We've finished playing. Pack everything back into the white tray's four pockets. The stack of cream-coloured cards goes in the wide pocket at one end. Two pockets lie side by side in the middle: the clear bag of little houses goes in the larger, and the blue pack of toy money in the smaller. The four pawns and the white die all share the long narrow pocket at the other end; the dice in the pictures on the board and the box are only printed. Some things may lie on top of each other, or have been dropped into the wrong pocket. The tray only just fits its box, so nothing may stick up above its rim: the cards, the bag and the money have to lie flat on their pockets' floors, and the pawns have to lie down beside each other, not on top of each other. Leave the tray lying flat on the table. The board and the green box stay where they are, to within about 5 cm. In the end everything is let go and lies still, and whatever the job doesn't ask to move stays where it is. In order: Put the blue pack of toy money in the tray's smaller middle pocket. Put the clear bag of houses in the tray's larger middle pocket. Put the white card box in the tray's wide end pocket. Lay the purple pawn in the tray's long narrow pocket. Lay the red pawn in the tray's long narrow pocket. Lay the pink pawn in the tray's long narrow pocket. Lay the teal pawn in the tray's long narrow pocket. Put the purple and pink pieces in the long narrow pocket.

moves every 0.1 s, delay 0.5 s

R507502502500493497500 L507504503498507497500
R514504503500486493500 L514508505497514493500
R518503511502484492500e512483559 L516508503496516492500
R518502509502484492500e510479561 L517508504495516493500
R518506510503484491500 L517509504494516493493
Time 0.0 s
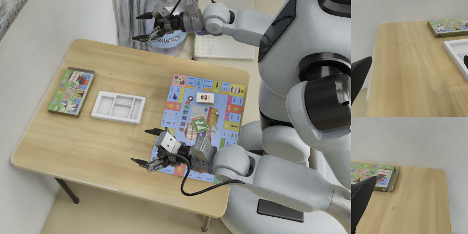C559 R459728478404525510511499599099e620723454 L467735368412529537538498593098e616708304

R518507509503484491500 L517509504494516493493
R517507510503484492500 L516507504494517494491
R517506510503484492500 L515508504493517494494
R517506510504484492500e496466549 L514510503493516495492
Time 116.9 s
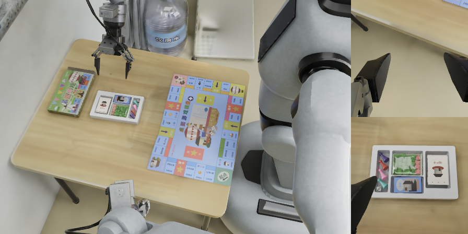C559 R444745433489581442402499517098e536668505 L466743327493587550599501513061e548645257

hold
hold
hold
hold
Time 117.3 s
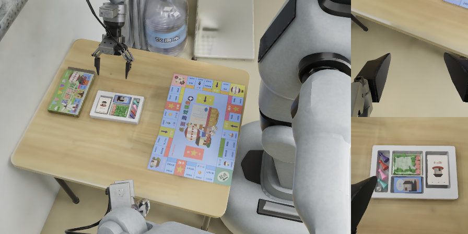C559 R444744433489581442402499517098e536668505 L466743327493587550599501513061e548645257

hold
hold
hold
hold
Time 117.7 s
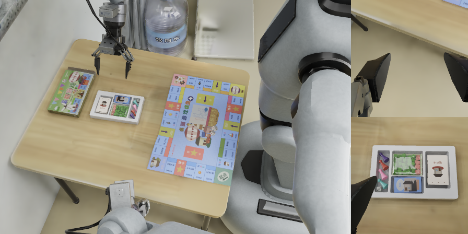C559 R444744433489581442402499517098e536668505 L466743327493587550599501513061e548645257

done
